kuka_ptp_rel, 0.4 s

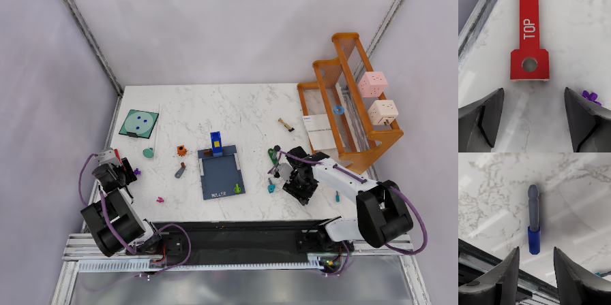R joints 23 78 41 -53 1 -28, 157 -252 30, 0 0 -100, 79 -61 0, 34. L joints 36 75 16 28 10 6, 272 471 32, 77 36 -52, 42 -91 0, 63. Camera -167 28 953, 50 0 -87, -1 -100 -1

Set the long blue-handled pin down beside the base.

R: PTP_REL {A1 0.18, A2 0.82, A3 -1.35, A4 2.15, A5 0.02, A6 0.16}
R: GRIP(34.0)
L: PTP_REL {A1 0.26, A2 0.31, A3 0.16, A4 0.13, A5 0.22, A6 0.14}
L: GRIP(62.6)
